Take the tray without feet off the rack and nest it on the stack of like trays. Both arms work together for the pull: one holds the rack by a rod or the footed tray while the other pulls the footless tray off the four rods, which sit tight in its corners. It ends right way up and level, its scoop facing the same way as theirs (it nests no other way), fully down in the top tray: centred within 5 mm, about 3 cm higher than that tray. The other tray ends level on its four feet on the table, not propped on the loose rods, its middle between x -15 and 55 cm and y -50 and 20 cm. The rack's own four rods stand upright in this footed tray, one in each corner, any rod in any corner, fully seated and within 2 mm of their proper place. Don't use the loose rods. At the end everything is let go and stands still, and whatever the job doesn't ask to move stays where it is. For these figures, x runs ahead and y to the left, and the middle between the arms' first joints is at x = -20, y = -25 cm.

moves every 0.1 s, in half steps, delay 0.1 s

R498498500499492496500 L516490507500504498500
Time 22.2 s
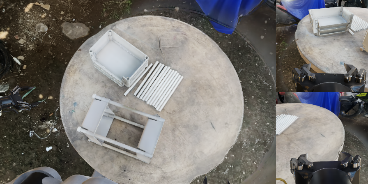C570 R583781259515559580598501481088e521727124 L382782353567560544556497417088e351729232

R497496503500482492500 L531482511501508494500
R499496502499474488500 L552472519502512489500
R498498500496470484500 L558470521502514489500e485482542
R500500500498480490500e542476494 L540478515501510494500e485474532
R498498500498480490500 L536482514499510494495
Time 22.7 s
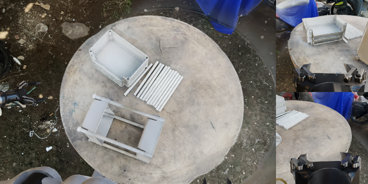C570 R582780260505558581600492500088e530723123 L393776357575554539549495413088e349728239

R493494504499472486500 L549476515500514490495
R499494502500480490500 L540476515501512494500
R499496502498480490500 L540478513501510496500e489476533
R491492506497472486500 L553472514498512492500e489470542
R497492505498480490500 L539482509499510496500
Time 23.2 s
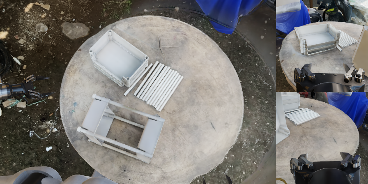C570 R579778261493559580596483521088e539719123 L403770361581549531540492409083e347724247

R495492503498480490500 L539482509499510496495
R487490507497470488500 L554474510497514495495
R494490508498478490500 L542476511497512497500e493470541
R496490507498480490500 L541478509497510497500e493466539
R484484512499472486500 L551480509495512497500
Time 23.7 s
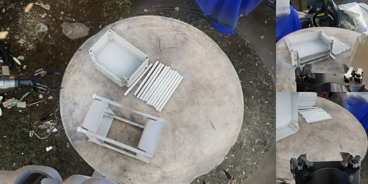C570 R577776263482562576588475541088e550716125 L415764363586546522530488405079e346718257

R492486510500480490500 L541482507498510499500
R488486511498480490500 L541478507498510500495
R482482512497470486500 L553474506496512499495
R489482513500478490500 L543476507500510500500
R489484513498480490500 L542482503497512503500e502452543
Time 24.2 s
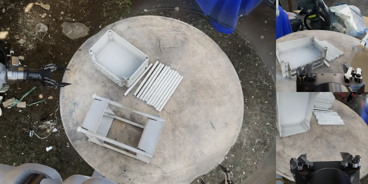C570 R573772266472566570573468560088e561713129 L427758365589545512520485403075e346710268

R477480516497472486500 L555478499495514503500e505432556
R485480516499478488500 L542480503497510505500
R481482515498478490500 L541486492496512507500
R473478517497472486500 L554482492494514508500
R483480516500480490500 L544482496497512507500
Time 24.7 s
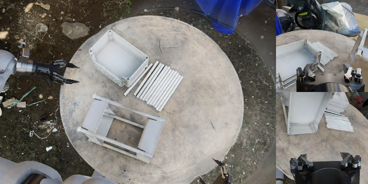C570 R568768269464570561556463574088e571710134 L439752365588548501511482402074e347697279

R479480515498478490500 L541486491496512509493
R469476517495470487500 L553482488494514512493
R477476518500478490500 L543482492498512509500
R475478516500478490500 L542488486496512511500
R466474520496470484500 L551486482493514516500
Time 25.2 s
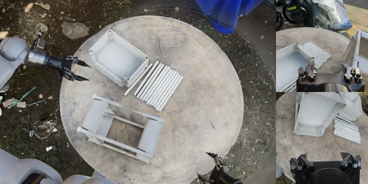C570 R562763273460575552536461585088e583705143 L450747363583554490502479402068e353682290

R473478518497478488500 L542484486497512513500
R471478517498480490500 L537488483499512513500
R463474519495472487500 L542490476496514517500
R453466527496464482500 L553482471499518521493
R453468527496466482500 L549486470499516523493
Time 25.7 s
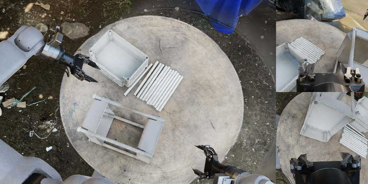C570 R553757277458582539509461592088e595697158 L461744359573565479494476403067e362669299

R453470527496466482500 L544490469499516523493
R453470527496466482500 L544488469501516520500
R453470525495466481500 L540492468501516520500
R453470525497466480500 L535496467501516522500
R453472525498466482500 L531498466501516522500
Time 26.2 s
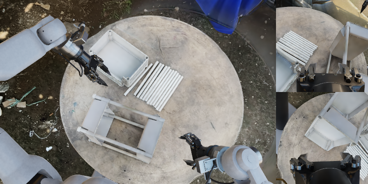C570 R540750284463590522474467591088e605680184 L472741351555578470486474405059e375656306

R452474523496466482500 L529498467503516522500
R453476525495466481500 L527500467503514522493e570444510
R453478525497466480500 L527500467503516524493e578440507
R456480523498466482500 L522502472505516523493
R457484520498466482500 L522504470505514521500
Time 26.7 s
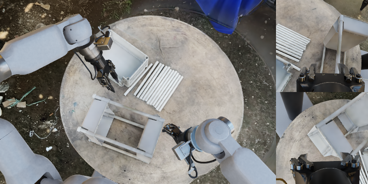C570 R527744289474596509442477578088e603663211 L479741344534588467479473406052e392643310

R460488522500466482500e454432585 L519506469505514521500e579450496
R461488519500466482500e446432578 L517506467505516523500e588446490
R467492518499468480500 L514508472507516523500
R469496515497468480500 L514510470505514521500
R482498512500480490500 L508506482503508514500e560470484
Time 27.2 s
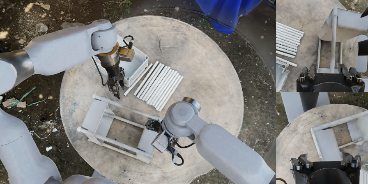C570 R517742293489599502418490556088e592648231 L484743336512594468472473408050e411633309

R488502511500484492500e465466527 L506508482503508512493e563468479
R488506509499480488500e455460529 L503510487506508515493
R485504508501478487500 L508510482505510513500
R494508508500486492500 L505510487504508509500
R495508505501492496500 L502512489501504506500e536488488
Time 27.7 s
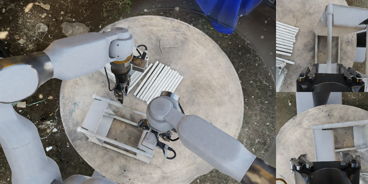C570 R513743295499600500409499541088e582641240 L486744332499596471468472409044e424627306

R497510503e479480507 L500512492501504504500e534488488
R494510501500494498500e477476505 L497510495503504505500
R500510500499494496500 L501510494501502506500
R499510502499496496500 L502510491
R498506500 L503506495
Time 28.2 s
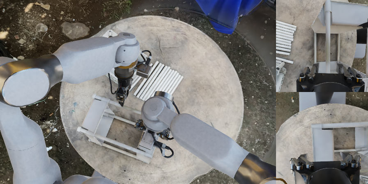C570 R512745296501600500407501536088e578639243 L486747330494596472467472410044e430626304

hold
hold
hold
R502530501 L500520492500502502500
R504560499 L498540484
R503550493 L496532482
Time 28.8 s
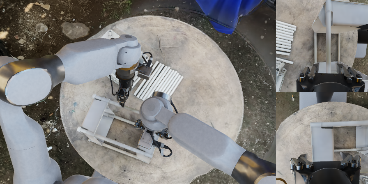C570 R513749297502600501407502536088e578640245 L486750329494596473466472410044e432626305

R501548494 L495530487500500500491
R498562500 L498538490501500498491
R498562492 L494536485498500500487
R499544494 L497526486498500500492
R500520498500500502466 L499512496500500500489
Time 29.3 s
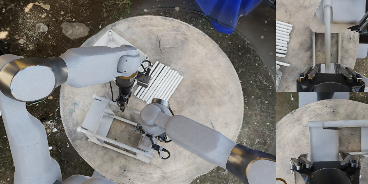C570 R513763296502600500407502536088e578645251 L485758326494596473466473410031e432629307

R499506496500500502466 L499504496498500500492
R500500500500500500476 L500500500500500500495
R500500500500498500485
R500500500500498500485
R500500500500500500485
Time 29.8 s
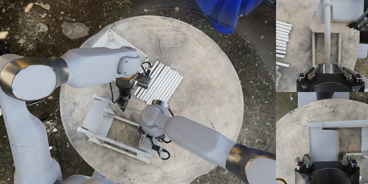C570 R513765296502600500406501535070e578646252 L485760326493596473466472410022e433629308

hold
L500500500500500500478
L500500500500500500478
L500500500500500500487
L500500500500500500487
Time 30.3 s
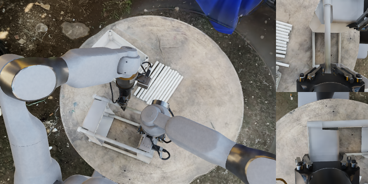C570 R513765296502600500406501535070e578646252 L485760326493596473466472410013e432629308

L500500500500500500487
R504500499499500496490
R507500496496500493490
R511500495495500489490
R513500495495500489490
R513500495
R519500494500500500490
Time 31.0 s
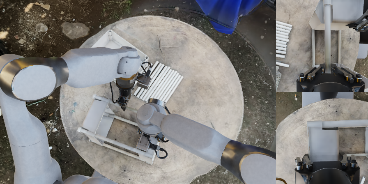C570 R513765296507600498407507535070e576645254 L486759326494596473466472410013e433629308

R526498490e530510477
R532500488500500500490 L496502501e509496494
R534500486 L493502504e509496494
R526498488501500504490 L497502503
R517498494
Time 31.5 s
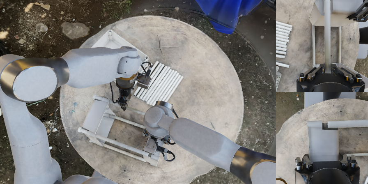C570 R519764293506600499406506535070e581647249 L486759326494596473466472410013e433629307

R515498494
R515498494503500503490
R518498496
R513498495
R507498496
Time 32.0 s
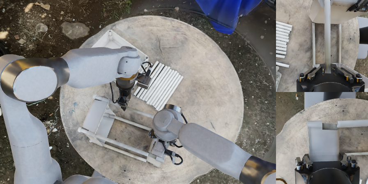C570 R524764292504600500407503535070e586648243 L486759326494596473466472410013e433629307

R508498498500500502490
R510500498
R512500497501500504490
R509498496
R506498499
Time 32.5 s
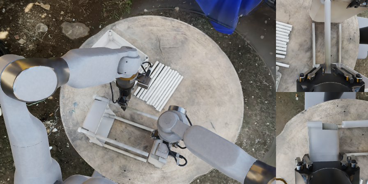C570 R526764291502600500406502535070e588648240 L486759326494596473466472410013e433629307

hold
hold
hold
R516478515503498493490 L493490489
R529458528505494487490 L488480476
R534446539510492483490 L488474468
